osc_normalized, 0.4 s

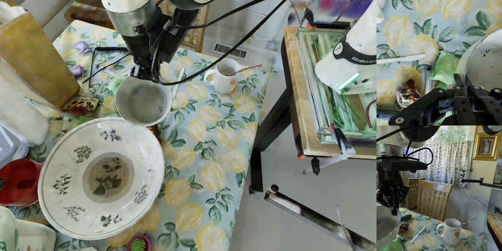R 602 184 192, -11 0 -99, 33 94 -4, 6. Camera 498 535 621, 2 -45 -89, -100 -7 1

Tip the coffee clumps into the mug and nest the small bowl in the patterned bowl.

[0.158, 0.236, -0.075, 0.134, 0.003, -0.050, 1.00]
